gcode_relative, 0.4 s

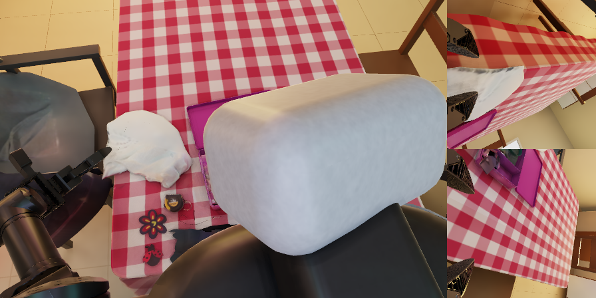R 272 -447 201, 76 30 -57, 36 -93 -1, 92. L 514 334 12, 66 -67 -34, -18 -58 80, 51. Camera 14 86 861, 46 -10 -88, -20 -98 0

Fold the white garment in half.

T2 G91 G1 X1.9 Y-4.8 Z-1.4 A-0.2 B0.0 C0.0 S47.6
